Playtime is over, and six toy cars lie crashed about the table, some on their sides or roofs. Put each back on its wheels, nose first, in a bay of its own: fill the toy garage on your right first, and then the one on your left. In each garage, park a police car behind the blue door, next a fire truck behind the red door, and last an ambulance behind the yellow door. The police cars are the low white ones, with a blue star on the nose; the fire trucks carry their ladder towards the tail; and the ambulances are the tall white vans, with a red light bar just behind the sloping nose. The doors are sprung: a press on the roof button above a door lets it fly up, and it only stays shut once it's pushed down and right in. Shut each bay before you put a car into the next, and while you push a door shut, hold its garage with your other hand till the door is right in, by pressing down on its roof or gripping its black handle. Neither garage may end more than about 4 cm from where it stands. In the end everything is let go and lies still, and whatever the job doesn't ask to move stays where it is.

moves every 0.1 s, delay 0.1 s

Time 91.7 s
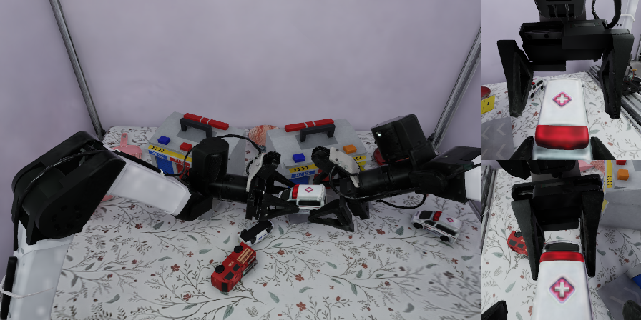C540 R535621363421557521524497597091 L529622364598507482481508402045

R500500499500499500460
R500501499500499500460
R500501499500499500460
R501501500500499500460
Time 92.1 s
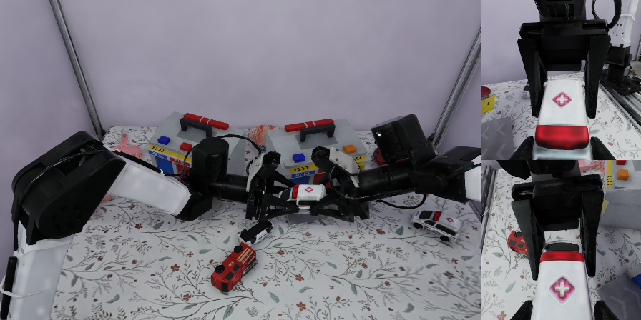C540 R535621363421557521524497597044 L529622364598507482481508402045

R500500500500499500460
R500500500500499500460
R501500500500499500460
L500500500500500500531
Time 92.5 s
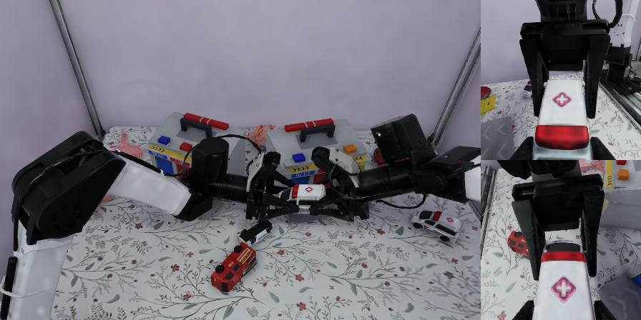C540 R535621363421557521524497597044 L529622364598507482481508402045

L500500500500500500531
L500500500500500500530
hold
R500499498
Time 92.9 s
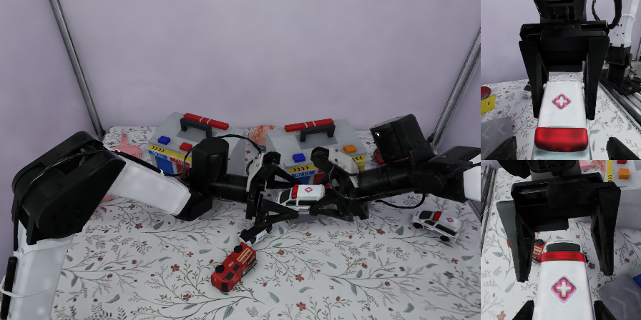C540 R535621363421558521524497597044 L529622364598507482481508402075

R500499498
hold
L484499502500502499500
L468498504501503499500
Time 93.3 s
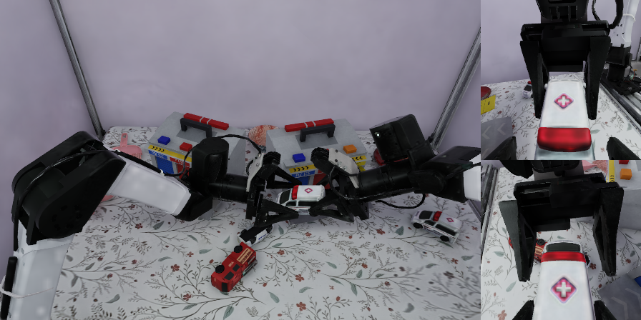C540 R535622362421558520523498597044 L529622364598507482481508402075

L456499508499502501500
L448497515497498502500
R524507512497520497490 L466482525499495501475
R547516524495539493490 L486473531499493500475
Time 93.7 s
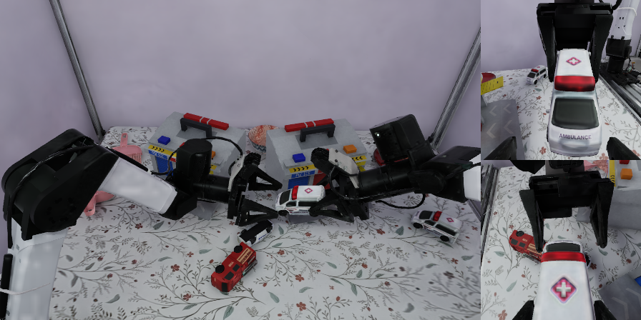C540 R535622363421558521524498597044 L516626370598510486485503401067

R570523525493553492490 L505471535499492500483
R583525522494560493490 L515468540498491500500
R586521517497561497490 L519474544497490501500
R587517514501561500490 L519484547494488503500
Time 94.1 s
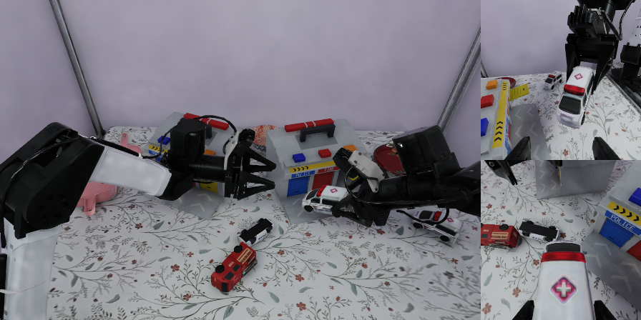C540 R555628367443566549564499576044 L518615380599508492491507401050

R580509513507557505490 L517493549492487505500
R574502512512553508490 L515494550492486505500
R556505518514542510490 L513494551492485505500
R542510524514533510490 L510494553493484504500
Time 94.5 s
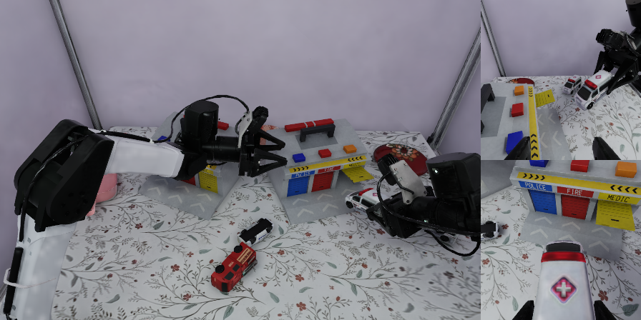C540 R575631367469562572591499541044 L525612394599510502502504400050

R523522531512521507490 L507498555492482505500
R510531533510512504490 L504501556492481505500
R502529535510507503490 L503504554493482505500
R501521537512506503490 L503505551494483505500
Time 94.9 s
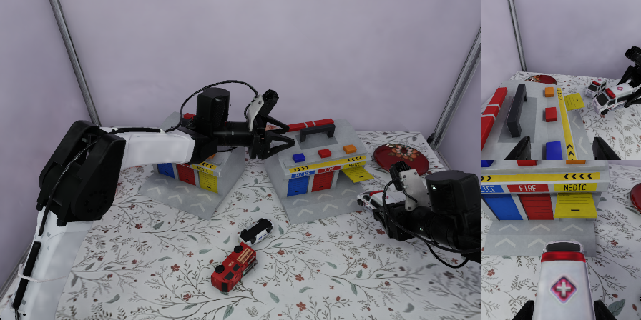C540 R579643374477559577596500529044 L529612409598514516516500401050

R499502542517506504490 L503504541497487503500
R497490546520505505490 L502501532498490501500
R495491542519504504490 L499499520499493500500
R494492540518504504490 L497496513499495500500
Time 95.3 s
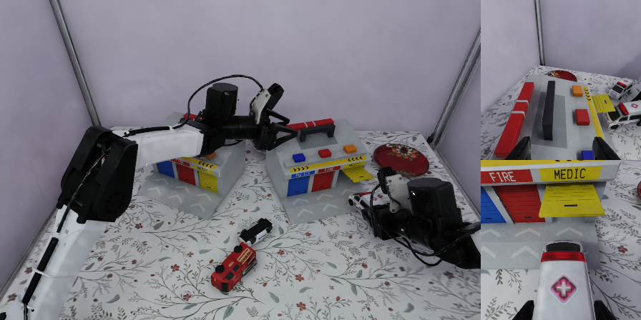C540 R578650384478554581597500526044 L531615418595518525526499403050

R496498530514504503490 L496492508500497499500
R499505521509504502490 L496490507
R502500513508504501490 L496489507
R504493511507504501490 L497489507
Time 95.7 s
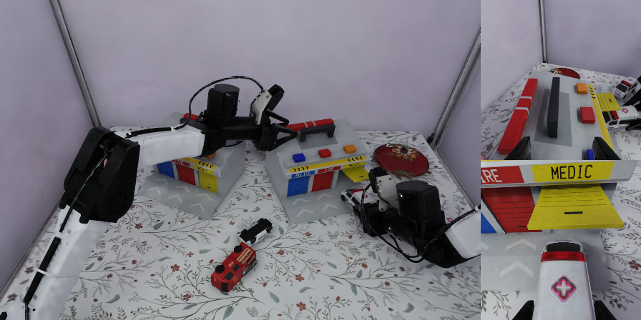C540 R576655390477550583596500526044 L531615419595518526527499404050

R504490508506504501490 L497490506
R505491507506504501490 L497494504
R505491506506504501490 L498499502
R505492506505504501490
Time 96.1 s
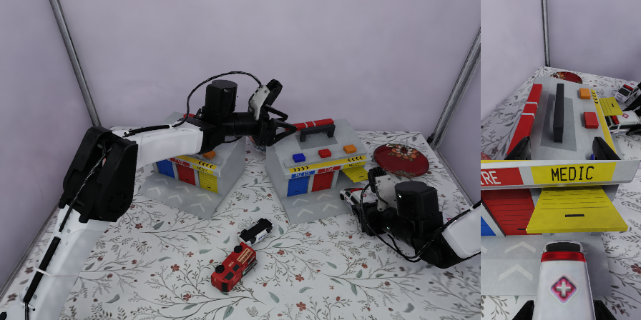C540 R575654391477548584596500526044 L530613420595517527528499404050

R505494505504504500490
R505497503502504500490
R504499501501503500490
R503500500
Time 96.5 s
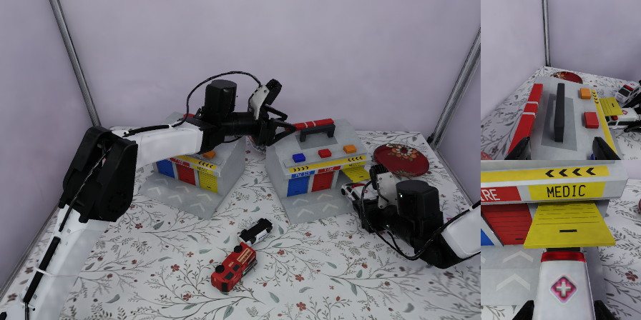C540 R576652392479545587597499523044 L530613420595517527528499404050

hold
R500502499
R500502498
R500502498
R500502498
R500502498
R500502499
R500502498
R500502499
R500502499
R500502499
R500502499
